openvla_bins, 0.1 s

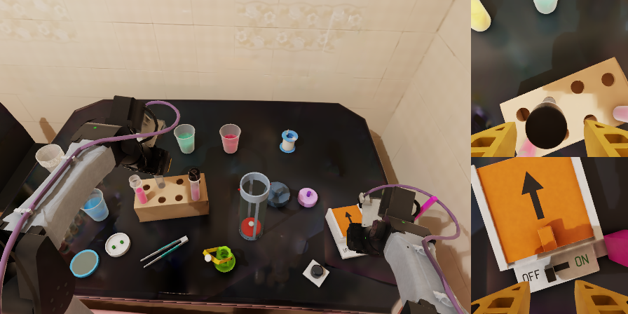R 319 208 755, 8 27 96, 99 6 -10, 28. L -211 13 766, 10 18 98, 97 19 -14, 45. Camera 788, 0 -64 -77

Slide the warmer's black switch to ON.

128 128 128 134 132 132 78 128 128 128 128 128 128 126
